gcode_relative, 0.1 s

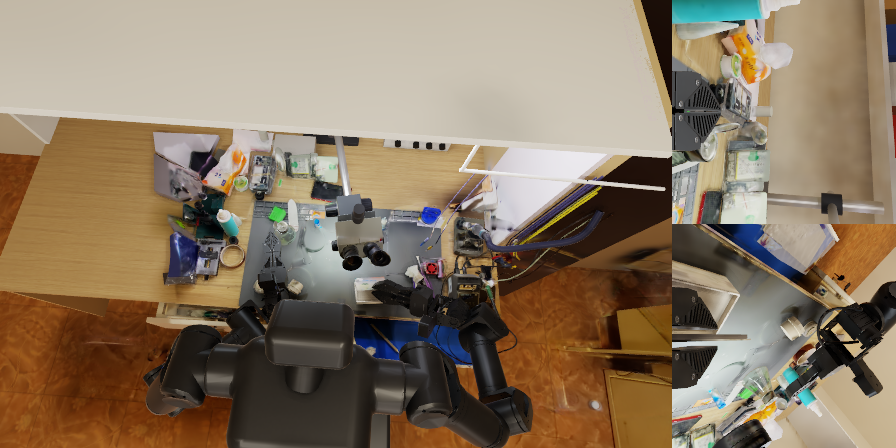R 277 -175 84, 27 88 -38, 71 8 70, 16. L 423 180 101, 97 21 -11, 21 -98 0, 0. Camera 4 -47 1326, 36 1 -93, 7 -100 1

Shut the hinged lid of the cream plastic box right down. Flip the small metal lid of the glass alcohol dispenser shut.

T1 G91 G1 X-3.7 Y-1.4 Z4.9 A-0.2 B1.1 C-0.5 S21.5
T2 G91 G1 X1.1 Y2.5 Z3.9 A0.2 B0.4 C-4.2 S0.0
